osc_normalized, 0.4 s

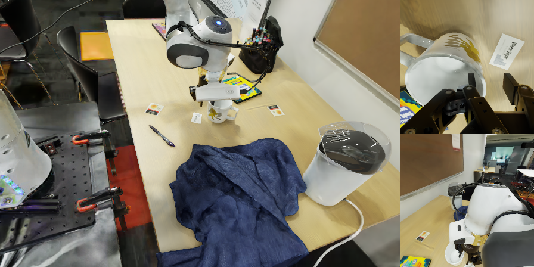R 578 175 80, 16 23 -96, -96 24 -10, 39. Camera 222 -447 653, 34 60 -72, 92 -37 13

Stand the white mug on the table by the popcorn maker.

[-0.001, -0.002, -0.001, 0.011, -0.003, -0.002, 1.00]
